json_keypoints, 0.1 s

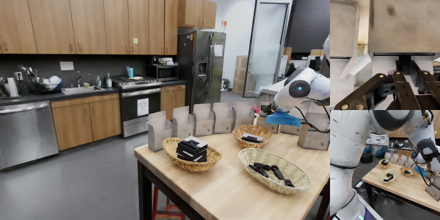R 629 -439 108, 60 -58 -56, 70 72 0, 17. Camera 77 516 423, 84 -45 -31, -47 -88 1
{"arm": {"points": [557.4, -369.9, 175.1, 615.9, -452.7, 108.3, 641.9, -426.1, 108.3]}}

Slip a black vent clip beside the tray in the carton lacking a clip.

{"arm": {"points": [558.1, -369.6, 176.0, 622.4, -446.4, 109.3, 636.4, -432.1, 109.2]}}
